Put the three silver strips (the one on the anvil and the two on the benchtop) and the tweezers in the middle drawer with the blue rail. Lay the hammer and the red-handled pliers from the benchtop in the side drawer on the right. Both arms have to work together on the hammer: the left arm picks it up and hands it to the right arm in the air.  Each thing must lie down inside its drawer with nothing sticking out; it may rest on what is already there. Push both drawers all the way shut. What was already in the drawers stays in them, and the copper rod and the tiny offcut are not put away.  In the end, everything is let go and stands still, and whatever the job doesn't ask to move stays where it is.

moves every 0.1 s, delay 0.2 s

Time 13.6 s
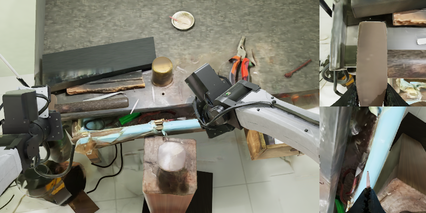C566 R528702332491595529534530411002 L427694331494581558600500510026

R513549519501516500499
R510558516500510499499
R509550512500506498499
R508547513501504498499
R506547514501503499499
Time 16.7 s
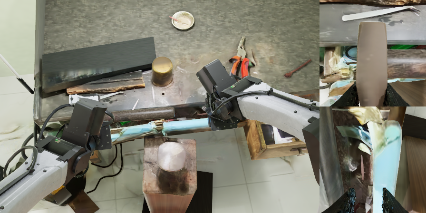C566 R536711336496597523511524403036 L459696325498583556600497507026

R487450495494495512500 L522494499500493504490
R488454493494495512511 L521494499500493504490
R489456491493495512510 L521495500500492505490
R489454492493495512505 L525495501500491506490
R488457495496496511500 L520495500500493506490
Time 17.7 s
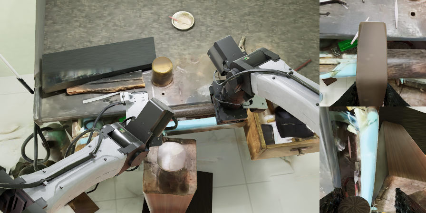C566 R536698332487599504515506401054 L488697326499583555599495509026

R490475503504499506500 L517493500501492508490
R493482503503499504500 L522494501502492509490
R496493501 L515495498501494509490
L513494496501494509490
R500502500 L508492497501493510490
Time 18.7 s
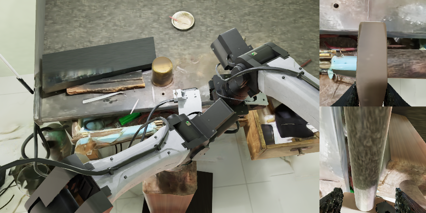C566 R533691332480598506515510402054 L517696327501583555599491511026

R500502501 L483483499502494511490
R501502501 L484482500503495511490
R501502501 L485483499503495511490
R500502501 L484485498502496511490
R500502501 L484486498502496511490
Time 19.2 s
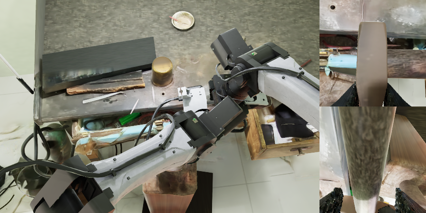C566 R533691332480598506515510402054 L519693327500584555599492512026

R500502501 L486486498503496510490
R500502501 L486488498503496510490
R500502501 L484491498503496510490
R500502501 L483493499503496510490
R500502501 L483493500503496510490
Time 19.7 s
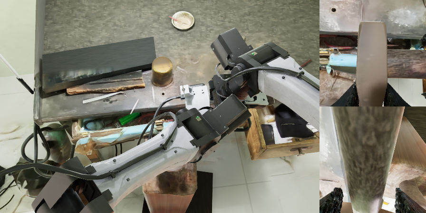C566 R534691332480598506516510402054 L520690326500584554599493512026

L483493500503496510490
L482493500503496510490
L483494500503496510490
L484496500502497509490
L486498500501498507490
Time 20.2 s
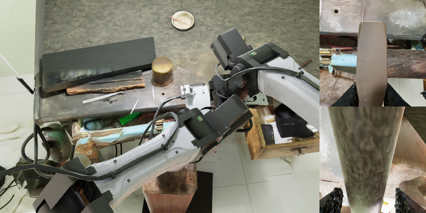C566 R534691332480598506516509402054 L519689326497583555599495513026

L489500499500499505490
L492501499500499504490
L496501499
L498501500
hold
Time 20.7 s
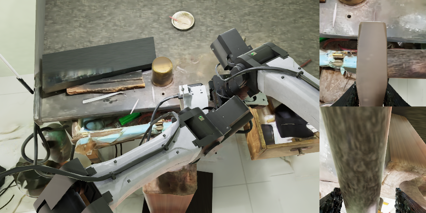C566 R533691332480598506516509402054 L516688326491582556599501515026

hold
hold
R500500500500500500460
R500500500500500500460
R500500499500500500466
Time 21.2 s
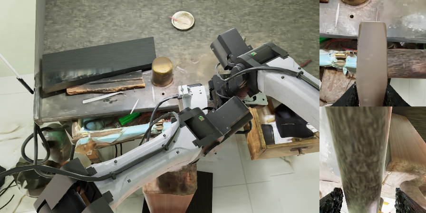C566 R533691333480598507515510402035 L515689326490582556599502515026

R501500497499500500472
R501500497499500500472
R501500497499500500472
R501500497
R501500497
R501500497 L501499501500500499521
R500500497 L501499500500500499521
R500500497 L501500500500501499518
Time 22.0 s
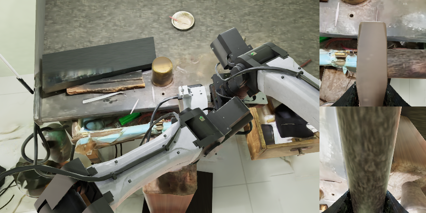C566 R533691333480598508515511402029 L515689326489582556599502516028

L498508494496501501500
R499497502 L495511492495501502500
R498497503 L495511491495501502500
R498497503 L495504489495501502500
R498497502 L495496486495501502500
R502497503 L489480486495504502500
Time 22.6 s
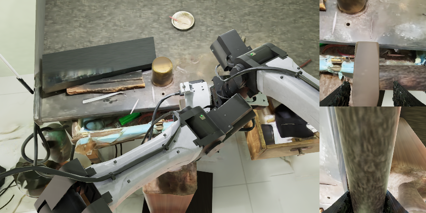C566 R534692332481598505515508402029 L517686328491580559599499516046

R506498503 L483467485494507503500
R509498502 L473470493492513503500
R512497503 L464480501491518505500
R519495504502500501490 L458497507489522507495
R525494505503499501490 L462509510488525509495
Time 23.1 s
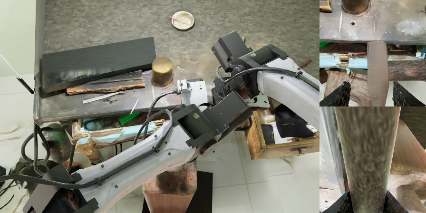C566 R536693331482598504515506401029 L513680326493582557599501510046

R529493505503499501490 L471511511489528507494
R531490505504498501490 L476508511489531504500
R530488506506498502490 L475505512490531503500
R530488506506497502490 L473503514491531502500
R531489505506497501490 L474503513491532502495
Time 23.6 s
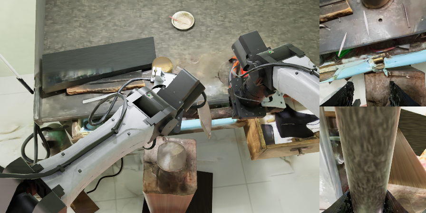C566 R547696332484599502512504401029 L495685330495590544598513486039

R531490506505497501490 L474505512491532502495
R532491505505497501490 L474506511490532502495
R532491504505497501490 L473508510490532503500
R533492503505497501490 L472511509489532503500
R532492503505496500490 L471513509487532504500
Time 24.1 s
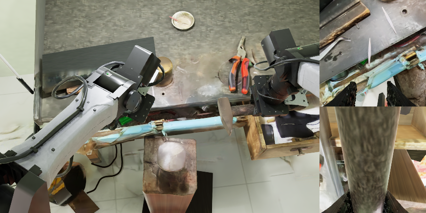C566 R561696334485599503510505401029 L480687337501594534589515456033

R531493504505496500490 L471516509486532505495
R531494504505496500490 L471519508485532505495
R532495504504497500490 L471520504484532505495
R533496503504497500490 L472518502484532505500
R531502503504496500490 L475517500483531505500
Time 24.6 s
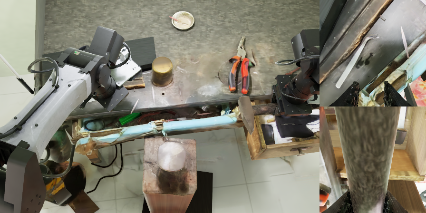C566 R575697335486599504509505401029 L465690345503597524570516430027

R526507502503496500490 L478515497483530504500
R516507501502496500490 L487513492485524502500
R510508501501496500490 L488513489486519500500
R508508501501496501490 L489513489488514499500
R508509500500497501490 L489512493489511499500
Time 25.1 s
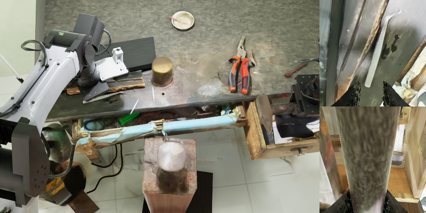C566 R586699336487599507509509401029 L454694350499599512543511411026

R508510499 L489512494490509499500
R506509500 L492512493490508498500
R504508500 L493511492490507498500
R504508499 L493511492490507498500
R504508499 L493511492491506498500
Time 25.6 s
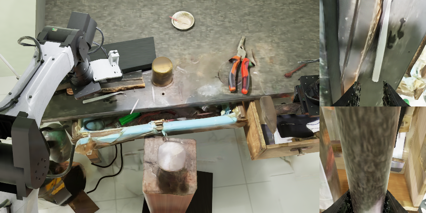C566 R589700336487599508510509401029 L450696351498600509535509407026

R504507499 L493511491491506498500
R503507499 L496510490491504498500
R501506499 L498510490491503498500
R500505498 L500509490492503498500
R499505498 L500509490492502497500
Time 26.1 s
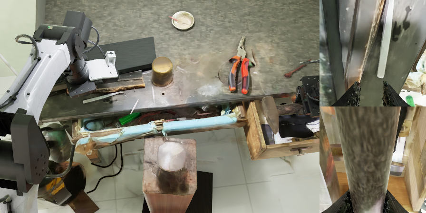C566 R591701337487599508510509401029 L448697352498600507531508405026

R499504498 L500508489492502497500
R499504498 L500508489492502497500
R499503499 L501508490493501497500
R498501500 L502505493495501498500
R498500500 L502501496497500498500
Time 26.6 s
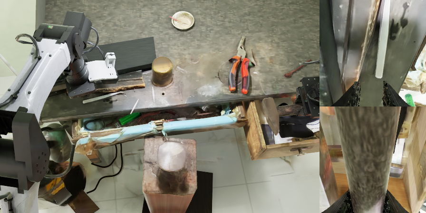C566 R591702336487599507511509401029 L447698351498600504530504405026

L502499498
hold
hold
hold
hold
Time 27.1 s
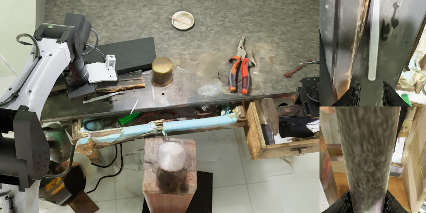C566 R591703336486599507512509401029 L448699349500600500529500404026

R500504500 L504498501501501501492
R500508501 L508496502501502501492
R500513501501501500490 L508496502501501500495
R500516502 L506497502
R500521503503502499490 L505506498
R501525506504502498490 L505512497
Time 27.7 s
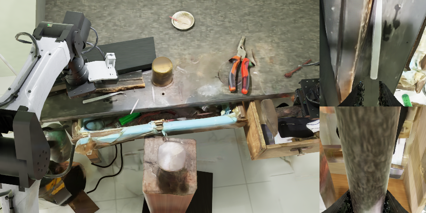C566 R591705336485599507512509401029 L448698350501600501529501404018

R501527508505502497490 L505517498
R501526510505502497490 L506521500
R501524512505502497490 L506518504
R502521513505502497490 L506518505
R502514511504502497490 L506515505
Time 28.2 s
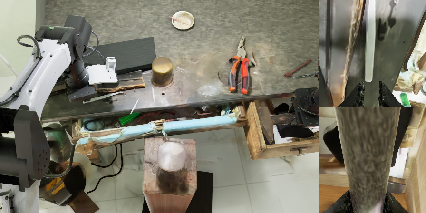C566 R591715335486599508511510401029 L448700348500600498529498404018

R501512510504502497490 L506514505
R500511509503502497490 L506513505
R500513507503502497490 L506514504
R500510506502502497490 L506513503
R500509505501502497490 L505513503
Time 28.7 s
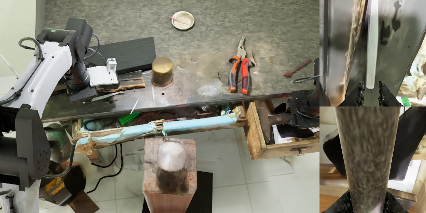C566 R591722338487598512511513402029 L448703349501600499529499404018

R501508506502501497490 L506512503
R501509506502501497490 L506513503
R501509506502502497490 L505513503
R501508505501502497490 L505513502
R500506504501502497490 L505512502
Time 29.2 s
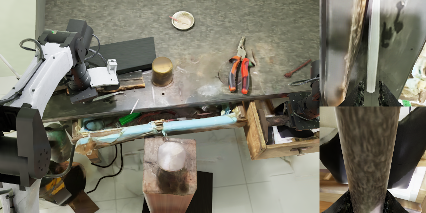C566 R591726338487598512511514402029 L448704349501600499529499404018

R500503503501501497490 L505510502
R501502503501501497490 L506509503
R501501502500502497490 L505508503
R501501502 L505508503
R501502501 L505508502
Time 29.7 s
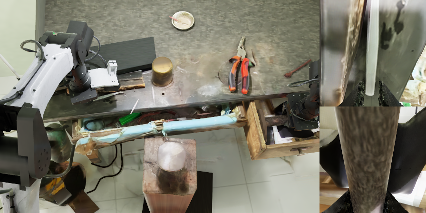C566 R591727339487598513511515402029 L448705349501600499529499404018

R502501501 L505505502
R503501501 L504503502
R503500501 L503503501
L503503501
L503503501
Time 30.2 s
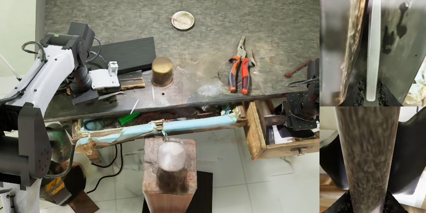C566 R591727339489599513510514402029 L448706349501600500529500404018

L503503501
L503503500
L503502500
L503503501
L503503501
L503503500
L503503500
L503502500
R500500501501499500516 L503502501500501500483
R500500501501499500516 L503503500500501500483
R500500501501499500514 L503503500500500500491
L502502500499500500491
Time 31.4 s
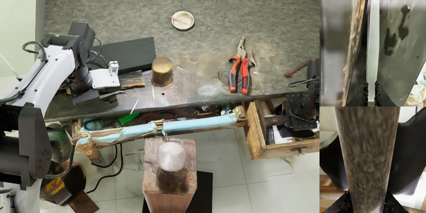C566 R591727339489599513510514402036 L449706350500600501528501404010

L501503499499500500491
L501502499
R500493497 L502502500
R501487496 L501502500
R503472495 L501498499
R503461494 L501495498
R504456493 L501493498
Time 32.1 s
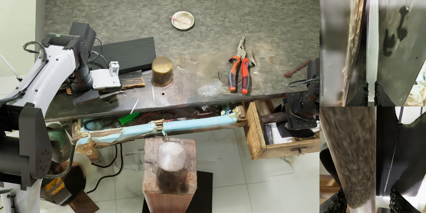C566 R591726340489598514510515402043 L449706350500600501528501404009

R504466494 L501493498
R504462489 L500482496
R504454485496500501500 L498471495
R504460487497500501500 L497471495
R502471491 L497472496
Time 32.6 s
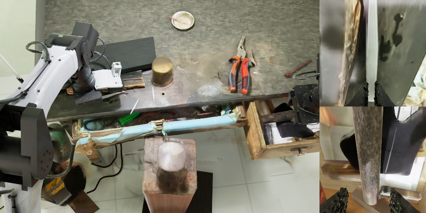C566 R592713339490598515510516402043 L450706349500600500527500404009

R500488488496499501500 L497475496
R499496488496499501500 L496476497
R499495491497499501500 L496476497
R500495494 L496476498
R500495495 L497478498
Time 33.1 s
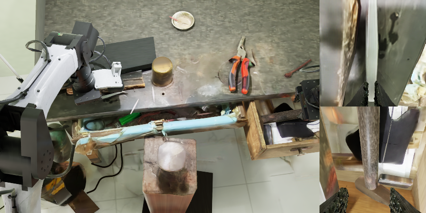C566 R593707338490598515510516402043 L450705349500600499527499404009

R500494498 L497481498
R500494501 L498485499
R500495502 L499490500
R500498502 L500496501
hold
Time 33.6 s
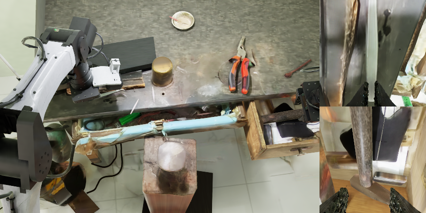C566 R593706336489599513511514402043 L450700348500600500527500404009

L499502501
L499502501
L500502501
hold
L499502501
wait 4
R497500502500498499500 L500501498502500500492
R494499505500495499500 L500501495503501501492
R487496511500488498505 L501500491505502501492
R481494516500481497505 L502498491508503501492
R474495518498475496507 L503495490513504502492
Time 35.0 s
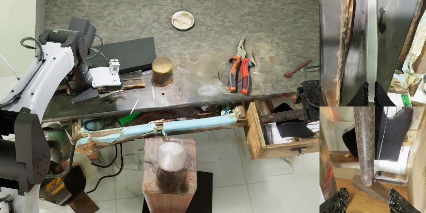C566 R593705337489598514512515402044 L450700346500600499527499404009

R472501514495473495505 L504495490516505503492
R473506511492473494506 L505496489518506504492
R474506509492473494500 L506496491520507505492
R476504510493473493506 L505498492521507505492
R478504509493472492505 L504498493521507505492
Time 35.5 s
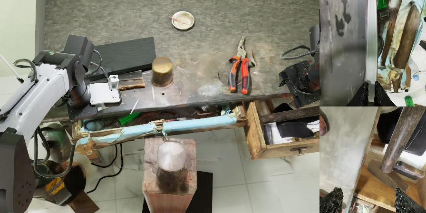C566 R582699347487598515540519410055 L450698336500600508525508403009

R479505509493472491507 L503506501520506505492
R479506509493472491500 L502514508518505504492
R479507507492472490506 L502521514515504504492
R480507507492472490500 L501524515513504504492
R482508506492472490506 L502525520511503504492
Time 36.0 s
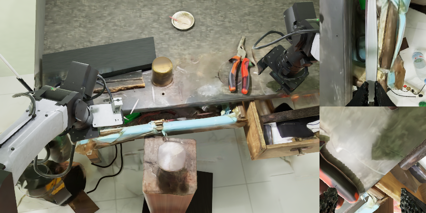C566 R571695356488599511571516431066 L451702328498597524519524405009

R484509505493472490500 L502529521509503504492
R486510503493471489506 L501534521507502504492
R488511502493472489500 L499539516504502504492
R493513499493479491500 L498531511503502504492
R494515498493484492500 L498524510503502504492
